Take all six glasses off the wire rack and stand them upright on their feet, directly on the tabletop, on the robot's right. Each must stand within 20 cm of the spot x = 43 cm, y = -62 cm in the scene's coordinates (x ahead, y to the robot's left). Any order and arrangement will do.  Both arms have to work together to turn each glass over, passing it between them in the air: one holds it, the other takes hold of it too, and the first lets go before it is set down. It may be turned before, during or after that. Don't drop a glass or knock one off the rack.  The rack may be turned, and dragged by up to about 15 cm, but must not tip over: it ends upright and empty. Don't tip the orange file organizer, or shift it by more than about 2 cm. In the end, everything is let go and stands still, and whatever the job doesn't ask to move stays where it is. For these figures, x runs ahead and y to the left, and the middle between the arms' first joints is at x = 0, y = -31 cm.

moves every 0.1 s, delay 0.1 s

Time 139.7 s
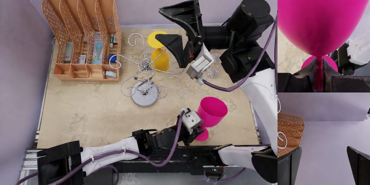C572 R510582321400500501500400500089 L560651265594515532535460415009

R507500504 L521493530511495492492
R507501504 L520492534512494492492
R507501503499503500500 L525493539513494491492
R506500503 L520492533511495492492
R506499503 L518495533510495493492
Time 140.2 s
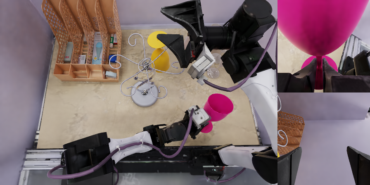C572 R512582321400500502500400500089 L569660273592513536539471413009

R506499504 L519494534511495493492
R507500505 L524495538512495492492
R507500505 L518494533510495492492
R507500505 L516498533510495494492
R507500504 L517497535511495494492
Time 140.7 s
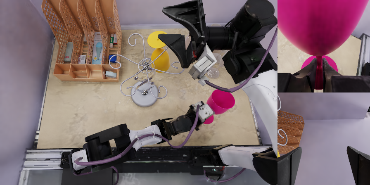C572 R512582321400500503500400500089 L575670282591512540542480412009

R507500503499502500500 L523496539512495493492
R506500503 L517494534510495493492
R506500502 L515500534510495495492
R506501503499503500500 L516500534511495495492
R507501503499503500500 L522500538512495494492
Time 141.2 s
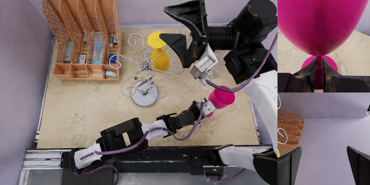C572 R513581321400500504500400499089 L582678291589510544545489411009

R506501504 L516497533510495495492
R507500504 L512503530509495496492
R507501505 L510502526508496495492
R507501505 L511501525508496494492
R506501504 L508501522506496495492
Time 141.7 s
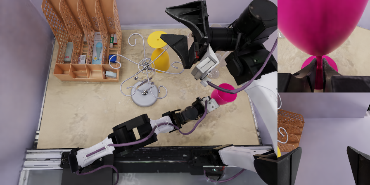C572 R514582321400500504500400500089 L588686299588508547547498412009

R506500503 L503500519505496495492
R506500503499502500500 L502493516504497493492
R507500503 L501491514504497493492
R506500504 L500494513503498493492
R506501504 L499495512502498494492
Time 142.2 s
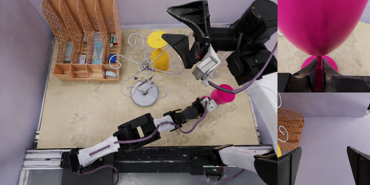C572 R515581321400500505500400499089 L590691301587506548548501412009

R506501504499502500500 L499498512502498495492
R506501504 L498500511501498496492
R507501503499503500500 L498503511501498496492
R506501503 L497503511500498497492
R505501503 L497503511500498498492
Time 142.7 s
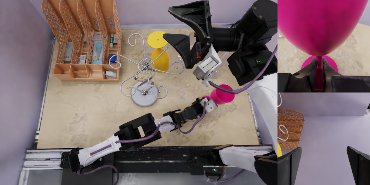C572 R516582321400500506500400500089 L591692302588502548548501412009

R505500504 L497503511
R504501505 L497503511
R504501505 L497503510
R504501505 L496503510
R502501503 L496503509
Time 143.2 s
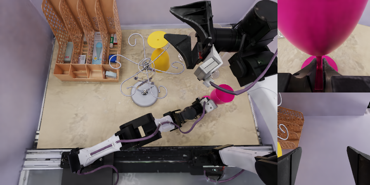C572 R517581321400500507500400499089 L591692302587501549549501413009

R501501503 L497503507
R500501502 L498502505
L499502501
L500502499
L500502499
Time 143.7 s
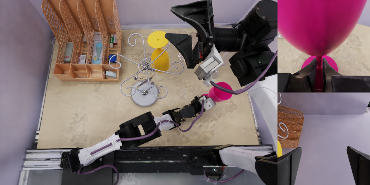C572 R517581322400500508500400500089 L590692305587500550550501413009

L500502499
L500502499
L500502499
L500502499
L500502499
L500502499
L500502499
L500502499
hold
L500502499
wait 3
L500502499
L500501499500500500538
L500500499500500500538
L500499499500500500533
L501491499
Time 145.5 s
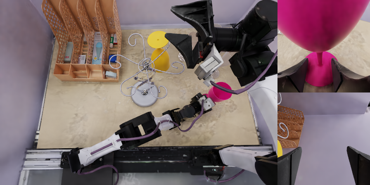C572 R517581322400500508500400500089 L589695305586503551551501414045

L501489499501501497500
L501489500501501497500
L501489499501501497500
L502489499501501497500
L502489498501501497500
L501490499
L501490499
L501490500
L501490500
L501490500
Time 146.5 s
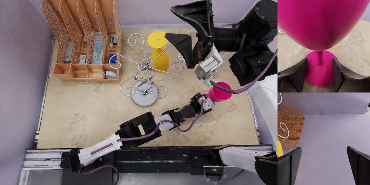C572 R517582322400500508500400500089 L589695305586503551551500414046

L501492500
L501492500
L502493500
L501494500
L502494500
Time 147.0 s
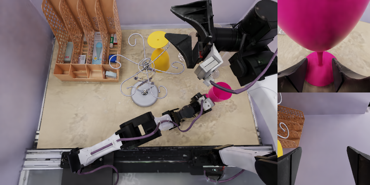C572 R517582322400500508500400500089 L589694305586502551551500414046

L501494500
L501494500
L501495500
L501495500
L501497500
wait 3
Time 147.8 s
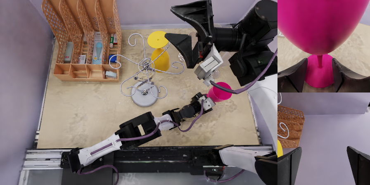C572 R517582322400500508500400500089 L589693305586501551551500414046

hold
R504502501497500501500 L500499500
R508505502493500501500 L499497500
R513510504488501501500 L498495499
R517517505483501501500 L496493497
R517521504480500501500 L490493494500500502500
R518521502479499502500 L485494492499500503500
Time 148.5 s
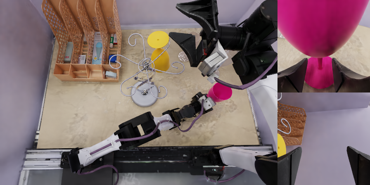C572 R521583325401500511501400509089 L589691305586501551551500414046

R517518500480498502500 L477489487498500503500
R516518500481498502500 L472483482497500502500
R511513498485498501500 L476483484497500501500
R508514499486498501500 L480475481496500497500
R507515500486498501500 L483472479495501496500
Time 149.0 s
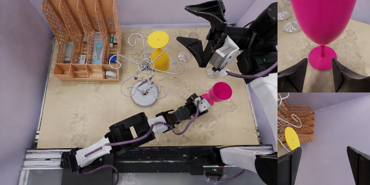C572 R528588328401500513504404527089 L579685301586506550551499414046

R508518502485498501500 L480474474493501497500
R507517503487498501500 L486480478494501497500
R507519503486498501500 L488477479493500497500
R506519503486499501500 L487479478492500498500
R508520504485499501500 L483481475491501499500
